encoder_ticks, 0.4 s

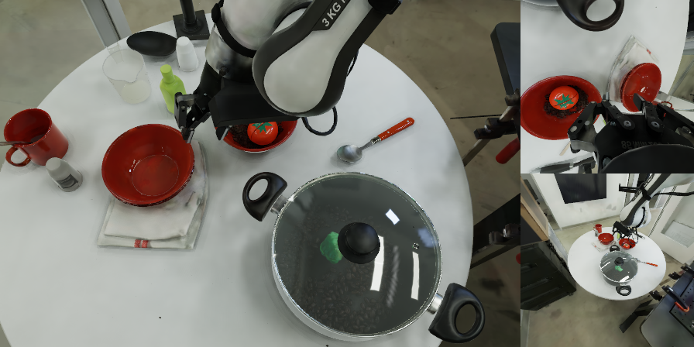R joints -23 56 17 -101 5 174 44, 713 -58 101, 37 18 -91, 82 40 41, 58. Camera 580 302 667, 5 -46 -89, -100 -7 -2
1788,2681,2245,897,2100,4031,2554,58

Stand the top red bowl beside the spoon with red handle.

1786,2691,2248,917,2110,4027,2536,58
